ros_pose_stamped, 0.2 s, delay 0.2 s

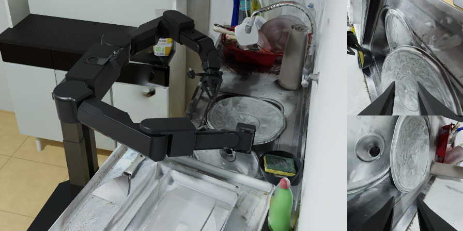R 698 -38 97, -6 84 -54, 2 54 84, 33. L 526 209 87, 27 -73 -63, -46 48 -75, 31. Base. Camera 830 -1436 1181, -22 78 -58, 96 28 0
right_pose: {position: {x: 0.6976, y: -0.0379, z: 0.0972}, orientation: {x: 0.003, y: -0.878, z: -0.478, w: 0.030}}
right_gripper: {position: 0.0328}
left_pose: {position: {x: 0.5259, y: 0.2094, z: 0.0866}, orientation: {x: -0.278, y: 0.859, z: -0.430, w: 0.016}}
left_gripper: {position: 0.0310}
base: {forward: 0.0000, left: 0.0000, turn_left: 0.000}

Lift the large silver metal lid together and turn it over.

right_pose: {position: {x: 0.6890, y: -0.0260, z: 0.0790}, orientation: {x: 0.002, y: -0.876, z: -0.481, w: 0.032}}
right_gripper: {position: 0.0339}
left_pose: {position: {x: 0.5364, y: 0.2499, z: 0.0758}, orientation: {x: -0.267, y: 0.864, z: -0.427, w: 0.004}}
left_gripper: {position: 0.0323}
